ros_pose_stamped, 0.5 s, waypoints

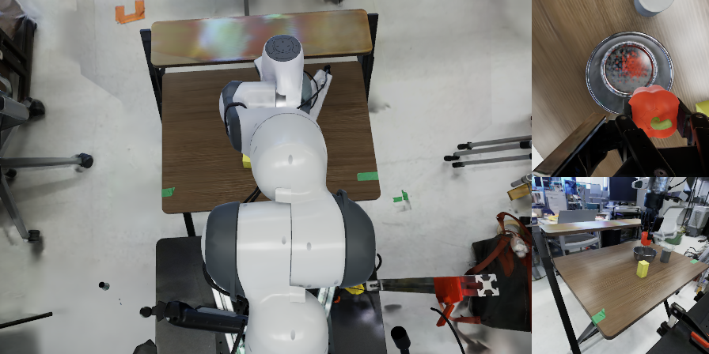R 624 -35 114, 1 -3 -100, -93 37 -2, 43. Camera 159 16 1158, 28 0 -96, -3 -100 0
pose: {position: {x: 0.6242, y: -0.0346, z: 0.1136}, orientation: {x: 0.561, y: -0.828, z: 0.015, w: 0.002}}
gripper: {position: 0.0427}

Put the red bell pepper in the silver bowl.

pose: {position: {x: 0.6393, y: -0.0479, z: 0.1052}, orientation: {x: 0.561, y: -0.828, z: -0.001, w: -0.001}}
gripper: {position: 0.0022}
